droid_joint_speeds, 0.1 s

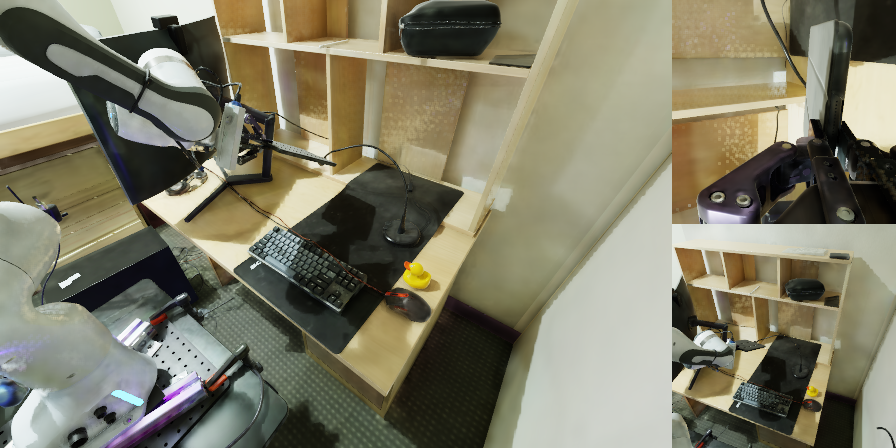R joints -37 -15 48 -140 -137 167 64, 565 103 305, 88 -11 -47, -46 5 -89, 15. Camera 91 -482 625, 61 46 -64, 58 -81 -2

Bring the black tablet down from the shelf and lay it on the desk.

[-0.08, 0.19, 0.10, -0.02, 0.15, -0.03, -0.21, 1.00]
